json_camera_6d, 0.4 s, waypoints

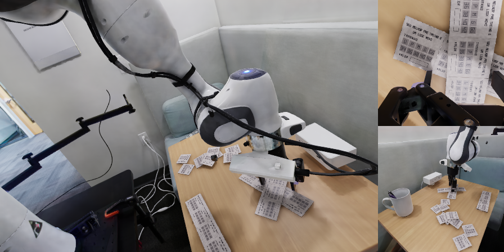R 250 165 548, 40 79 48, -77 1 63, 77. Camera 503, -37 -79 -49
{"arm": {"position": [0.250, 0.165, 0.548], "rotation": [-0.496, 0.618, -0.610, -0.773, 0.006, 0.634], "gripper": 0.077}}

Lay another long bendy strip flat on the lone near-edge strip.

{"arm": {"position": [0.246, 0.166, 0.555], "rotation": [-0.517, 0.612, -0.598, -0.773, -0.034, 0.634], "gripper": 0.077}}
